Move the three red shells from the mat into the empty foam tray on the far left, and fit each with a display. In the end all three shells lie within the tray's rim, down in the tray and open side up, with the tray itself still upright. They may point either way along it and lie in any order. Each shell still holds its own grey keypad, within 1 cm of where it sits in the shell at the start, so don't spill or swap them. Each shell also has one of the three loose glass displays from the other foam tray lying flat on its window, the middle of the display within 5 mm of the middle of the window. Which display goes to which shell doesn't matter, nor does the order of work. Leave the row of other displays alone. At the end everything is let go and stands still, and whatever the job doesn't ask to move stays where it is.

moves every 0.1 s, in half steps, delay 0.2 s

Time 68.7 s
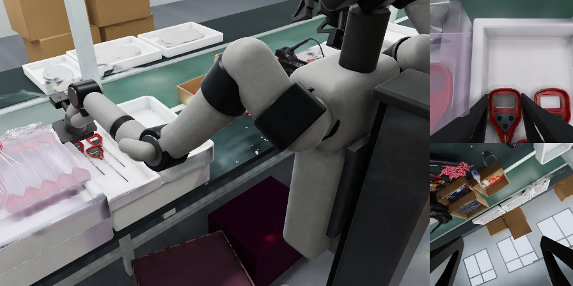C536 R557578490449563558414459469089e644604440 L393657473462582543575500566038e472609399

hold
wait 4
L500492500
L500484500
L500470500
L497462500
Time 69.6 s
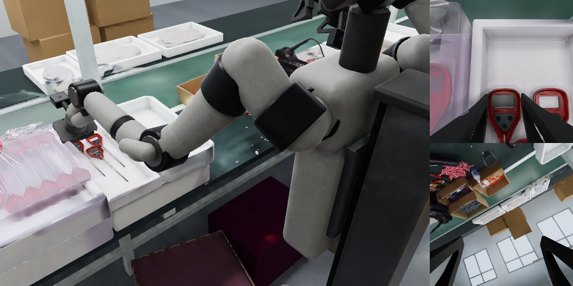C536 R557578490449563558414459469089e644604440 L394657473462582543575500566038e472609399

L506452497497508500500
L514446494496516499500
L541454491493532496500
L562464486490544496500
L583478487486548498500
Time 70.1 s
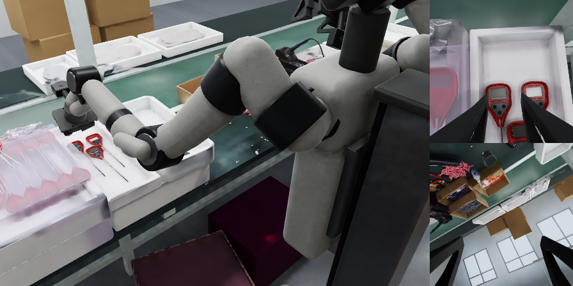C536 R557578490449563558414459469089e644604440 L398648473468583545581500559038e470607396

L592488487483548501500
L606496495484550499500
L609496498484550499500
L605490499485548502500
L606490500485548502500
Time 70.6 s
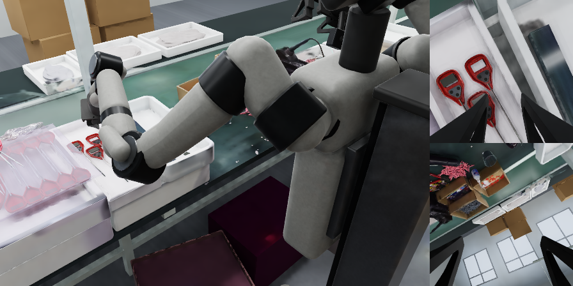C536 R557578490449563558414459469089e644604440 L423645473490589544598502518038e463602382

L608492499486550501500e484432488
L606494495486550501500e488430492
L600498481486550503500
L601502474487550505500
L593514456487546505500
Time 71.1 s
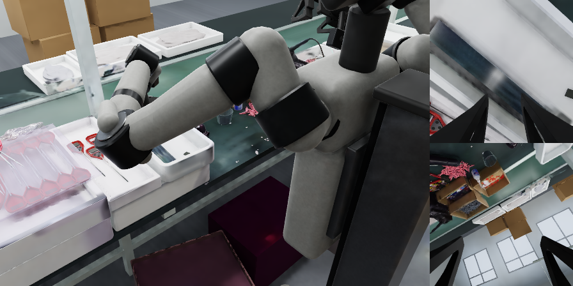C536 R557578490449563558414459469089e644604440 L453646473508595531596500473038e460589378

L586520446489542506500
L562522443490534507500
L548522446492528506500
L517518470496514504500
L500516489
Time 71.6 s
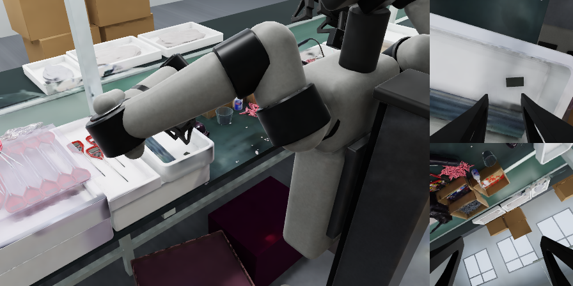C536 R557578490449563558414459469089e644604440 L476651461514597517579499439038e459582374

L493510499
L493506499
L494502500
L494500500
L493500502
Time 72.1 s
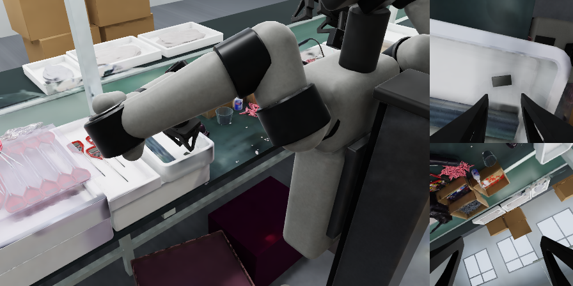C536 R557578490449563558414459469089e644604440 L478653458514598515577499436038e459581373

L494500500
L494502500
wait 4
L507510510501506501500
L518520522500510500500
L525528520499510499500
L529526519500510497500
L519524509
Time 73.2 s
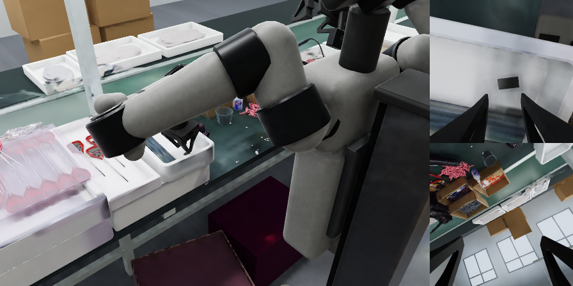C536 R557578490449563558414459469089e644604440 L477656460512598515575501434038e460582374

L511524502
L510512501
L510502501
L509498503
L509498503
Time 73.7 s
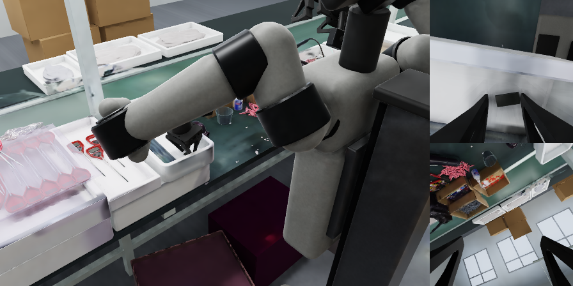C536 R557578490449563558414459469089e644604440 L479661462514598515573500432038e460585376

L509498503
L509498503
L509500503
L507500501
hold
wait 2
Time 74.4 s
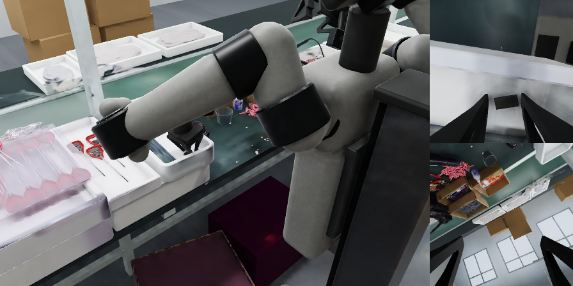C536 R557578490449563558414459469089e644604440 L480661462514598515573500431038e460585377

L500502500
L500506500
L500508500
L500508500
L499506499
L497506500
L497506500500498500495
L497506500500498500495
L499506499500498500494
L496506499500498500494
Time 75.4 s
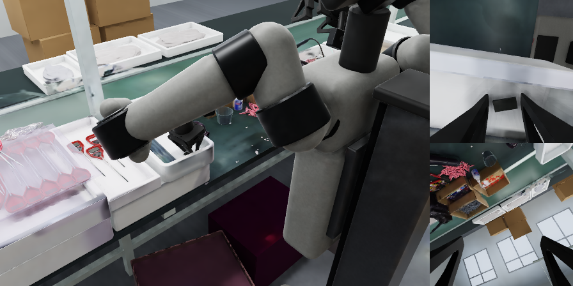C536 R557578490449563558414459469089e644604440 L481661462515598515572500431036e460585377

L497504497500500500495
L494504497500500500494
L494504497499498501494
L496504496499498501494
L496504496499498501495
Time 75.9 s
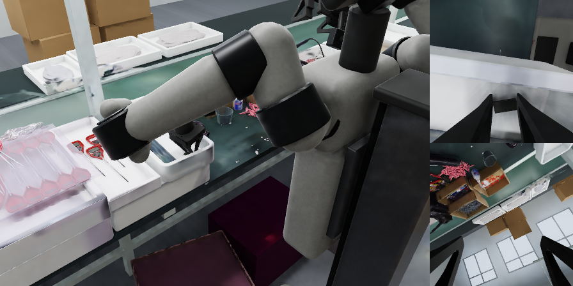C536 R557578490449563558414459469089e644604440 L481661463515598515572500431028e460586377

L496504496499498501495
L497504497500500500507
L497504497
L497504497
L497504497
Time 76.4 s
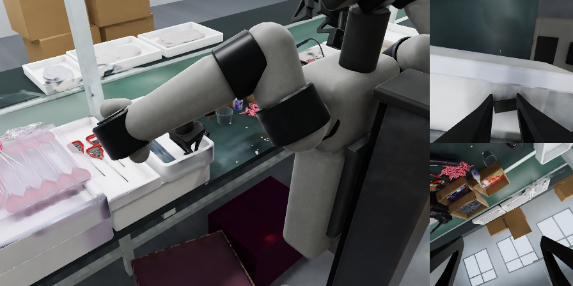C536 R557578490449563558414459469089e644604440 L481661463515598515572500431027e460585377

L497504497
L497504497
L497504497
L497504497
L497504497
L497504497
L497504497
L497504497
L496504496
L497496497
L497488497
L487472505500496500500
L478456512500494500500
L449442540501484499500
L422436564504476498500
L404440571507466498500
L408446567510460495500
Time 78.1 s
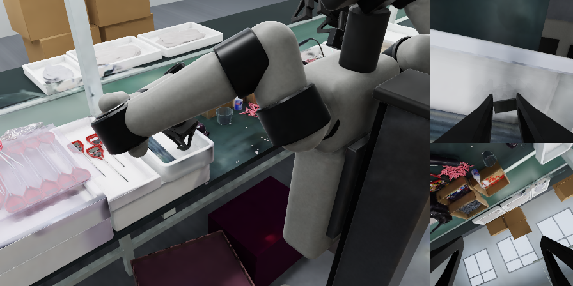C536 R557578490449563558414459469089e644604440 L473655466514598516578499437027e460583379

L406460549511454497500
L408472534513450498500
L417490521511450497500
L420496516513450495500
L424494514514450497500
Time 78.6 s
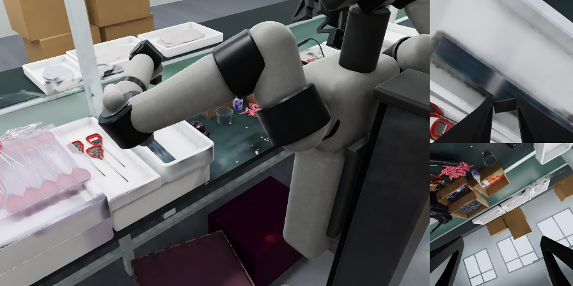C536 R557578490449563558414459469089e644604440 L446646478504596528596504473027e461586386

L424496511514450497500
L431502510514452497500
L432502511513452498500
L437504509514450499500
L440502512514450499500
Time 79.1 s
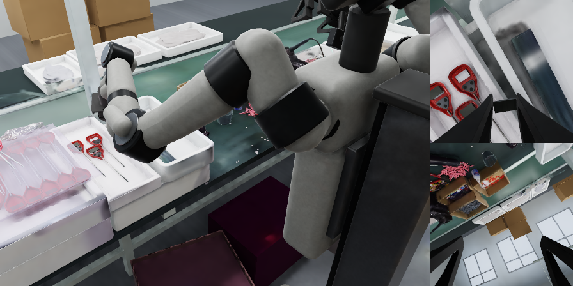C536 R557578490449563558414459469089e644604440 L424646479489592538598503519027e465598391

L452508510514456499500
L464510510513458501500
L479508511513464504500
L492510512511470502500
L498516517508486500500e519510521
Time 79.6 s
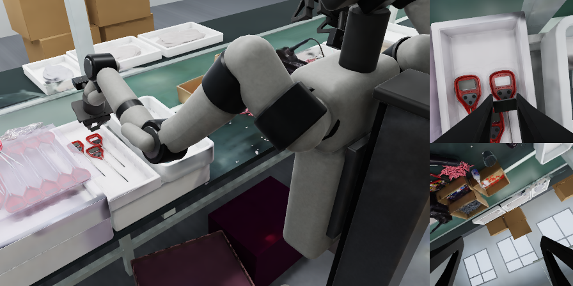C536 R557578490449563558414459469089e644604440 L408648478471588538581502559028e473607402

L494516521506496500500
L491504513
L492486509
L493476510
L493480507
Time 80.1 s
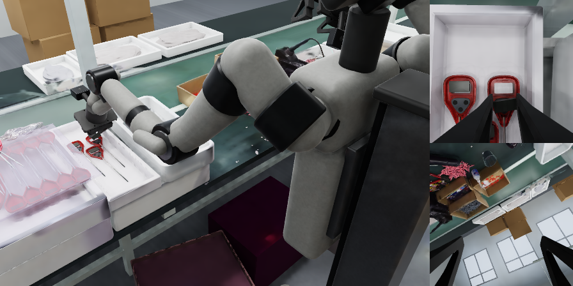C536 R557578490449563558414459469089e644604440 L407655480468587537575499567027e477610406

L493482507
L493482507
L497486506
L499492504
hold
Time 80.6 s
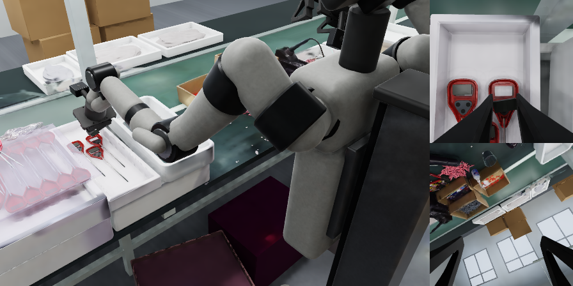C536 R557578490449563558414459469089e644604440 L407653481467586538575500566028e477609406

hold
hold
L499510504
L493520507
L493524507
L495518509
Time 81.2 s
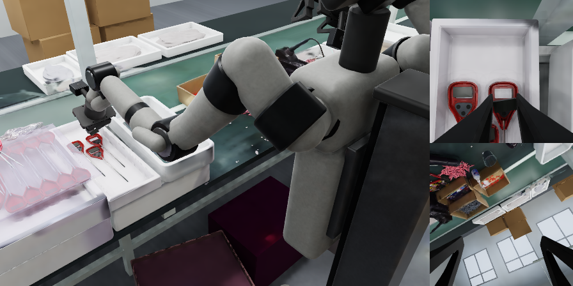C536 R557578490449563558414459469089e644604440 L406654481466586538575500566028e477609407

L495510509
L496508507
L497504503
hold
hold
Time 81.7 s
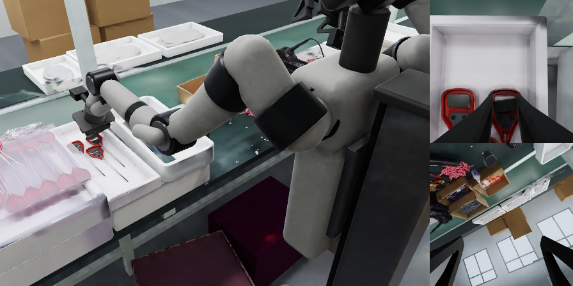C536 R557578490449563558414459469089e644604440 L404658483466586537575501566028e477606408

hold
L500500503500502500514
L499500501500502500510
L500500500500500500506
hold
